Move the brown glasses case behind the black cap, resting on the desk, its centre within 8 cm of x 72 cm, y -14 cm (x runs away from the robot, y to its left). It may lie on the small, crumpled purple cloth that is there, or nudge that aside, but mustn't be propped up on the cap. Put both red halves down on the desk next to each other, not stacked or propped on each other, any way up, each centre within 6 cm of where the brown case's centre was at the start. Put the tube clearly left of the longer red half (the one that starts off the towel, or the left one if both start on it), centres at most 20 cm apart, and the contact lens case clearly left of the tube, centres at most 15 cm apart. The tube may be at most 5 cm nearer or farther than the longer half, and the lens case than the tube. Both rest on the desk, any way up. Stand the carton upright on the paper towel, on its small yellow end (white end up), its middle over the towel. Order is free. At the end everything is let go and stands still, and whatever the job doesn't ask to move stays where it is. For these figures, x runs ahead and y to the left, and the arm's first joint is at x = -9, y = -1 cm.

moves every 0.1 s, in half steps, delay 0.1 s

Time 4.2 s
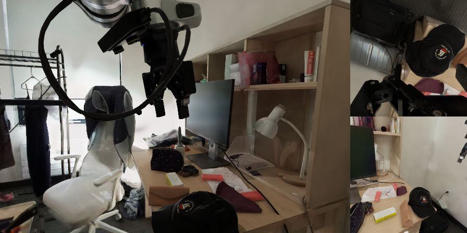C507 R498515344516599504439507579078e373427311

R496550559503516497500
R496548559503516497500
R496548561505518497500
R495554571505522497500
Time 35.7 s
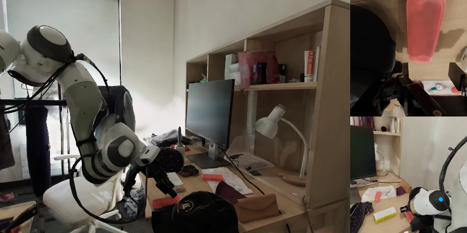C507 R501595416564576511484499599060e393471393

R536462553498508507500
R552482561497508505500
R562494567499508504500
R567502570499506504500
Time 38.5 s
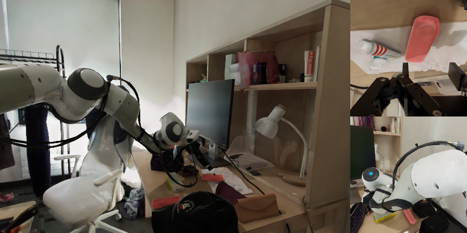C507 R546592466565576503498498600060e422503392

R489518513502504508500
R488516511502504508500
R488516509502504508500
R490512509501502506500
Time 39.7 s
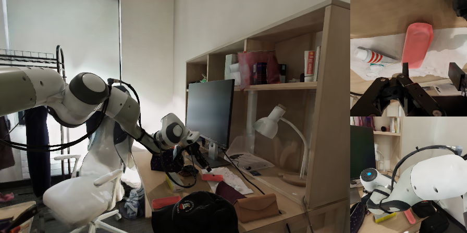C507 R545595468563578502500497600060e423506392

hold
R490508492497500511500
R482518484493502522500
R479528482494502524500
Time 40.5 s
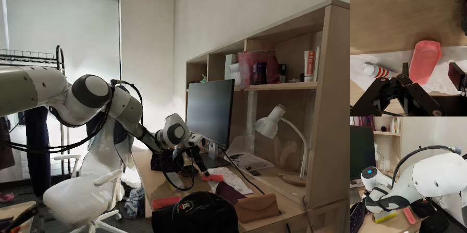C507 R542601465554584499501500600060e426507390

R502528501
R508526500
R513526501
R515522501
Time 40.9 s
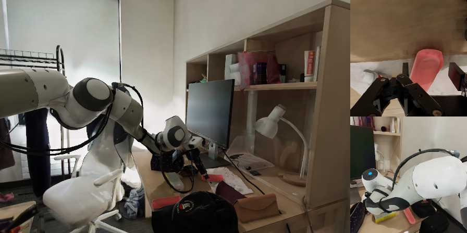C507 R542604465553585499501501600060e427509389

R511518502
R507514502
R500508502
R495504503
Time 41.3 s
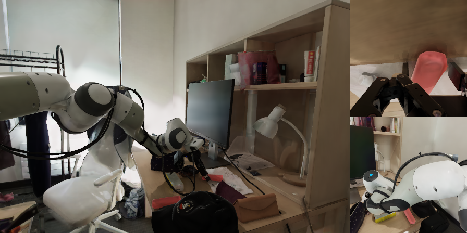C507 R543606465553585499500500600060e428512388

R492498502
R490494502
R490494500500502500460
R492494500500502500460
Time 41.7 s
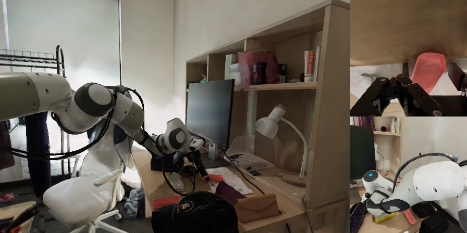C507 R543606465553585500500500600059e428512388

R493494498500502500460
R493494498500502500460
R493496498500502500462
R493496498500502500464
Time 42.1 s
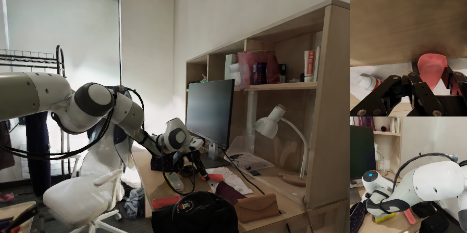C507 R542606466553585500500500600036e428512388

R493496498500502500464
R493496496500502500464
R495496495
R497498495
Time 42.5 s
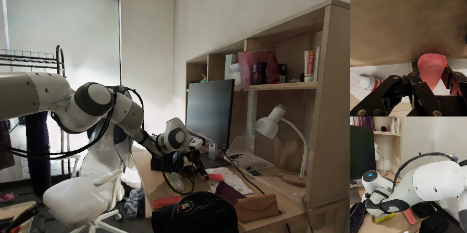C507 R542606466552585500500500600036e428512388

R499498496
R501500496
hold
hold
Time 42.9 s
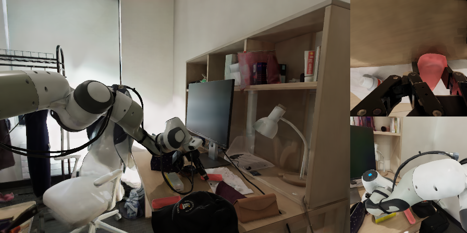C507 R541606465552586499501501600036e427510389

R505498503
R505498503
R503498503
hold
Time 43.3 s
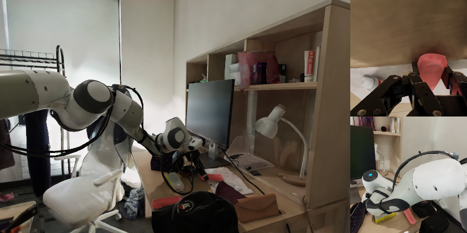C507 R541606465552585499501500600036e427510389

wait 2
R502472500
R502444500500496498490
R487412489498494499490
R469390475496490501490
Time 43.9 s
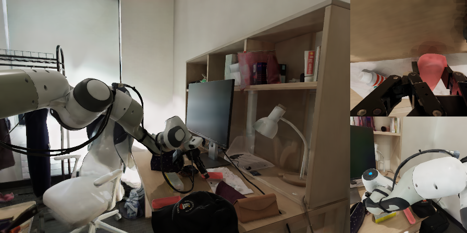C507 R542602466553585501501499600036e426507389

R440412455495490503490
R415442438495490503490
R400474428493490506490
R394494419493490504490
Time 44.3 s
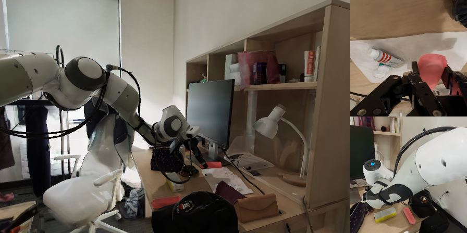C507 R538589464554584503498497600036e420492391

R393500417493490504490
R400496417493490504490
R402490419495488503490
R403484423497488503490
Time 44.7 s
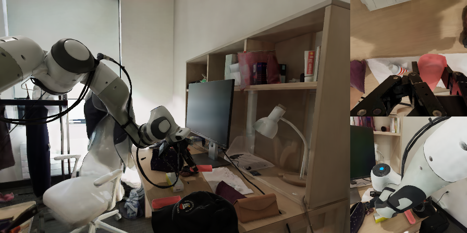C507 R524590454554584504495499600036e410479392

R406482426497488503490
R406482428496488501490
R407480432496488501490
R410480435496488501490
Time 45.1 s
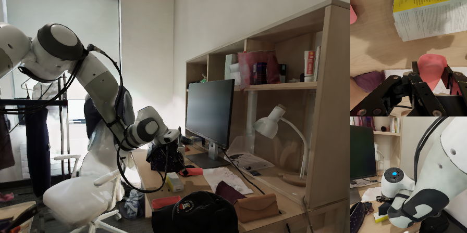C507 R512590445553584505492499600036e402469390

R413482437497490503490
R415480438499490502490
R418480442499490502490
R420488443500488500490
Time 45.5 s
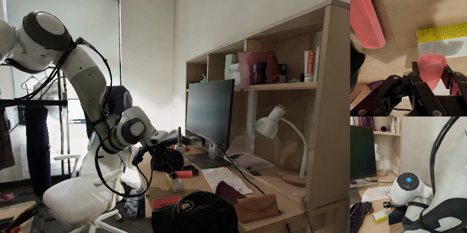C507 R499590435553585506489500599036e394462388

R421498445500488500490
R431504455500488500490
R448524465500492500490
R466534479
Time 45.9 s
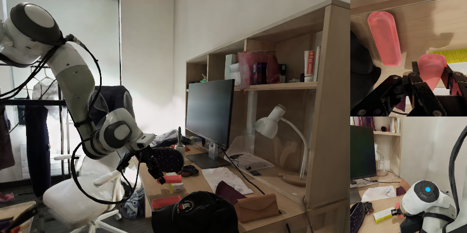C507 R487592426553585507485501599036e388459386

R484534492
R497538505
R507540513
R514540517
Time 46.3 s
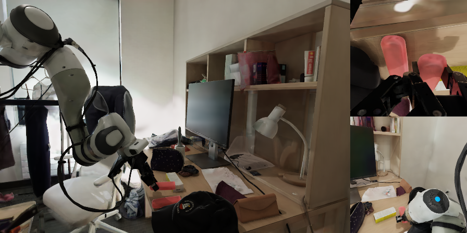C507 R481596422552585508484501599036e386460387

R519538518
R523532519
R526528522
R527526526
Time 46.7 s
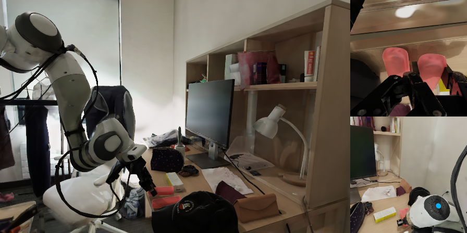C507 R480601421552585507483502599036e387463389

R526524529
R526524529
R525522527
R525518527
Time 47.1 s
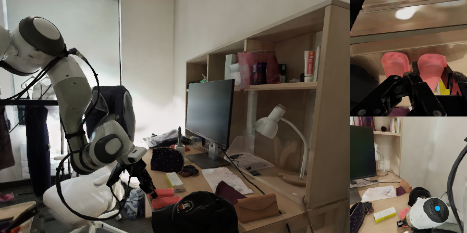C507 R480603421552585507483502599036e387465391

R525514525
R525512527
R523510525
R523508525
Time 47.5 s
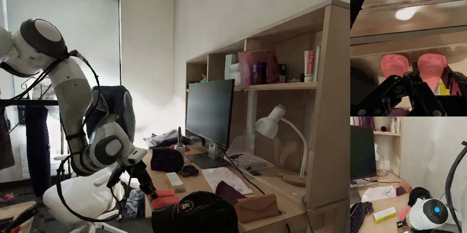C507 R480604421552585507483502599036e388466391

R523508525
R522508521
R516506517
R508504508
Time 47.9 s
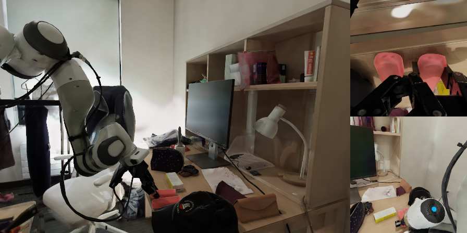C507 R483605424552585509484500599036e389467392

R501502504
hold
R496496499
R497496497
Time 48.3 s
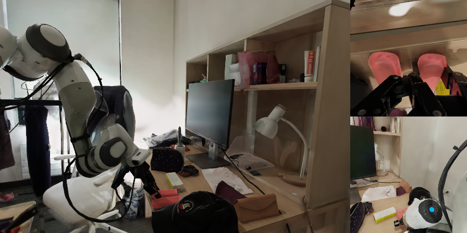C507 R484606425553585509483500599036e390469393

R497494497
R497496497
R497496497
R497496497
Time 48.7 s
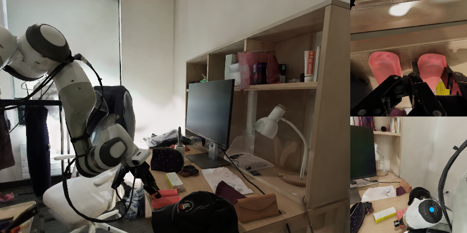C507 R484606425553585509483500599036e390469393

R497496497
R497496497
R497496497
R497496497
R497496497
R497496497
R498496499
R498496499
R498496500
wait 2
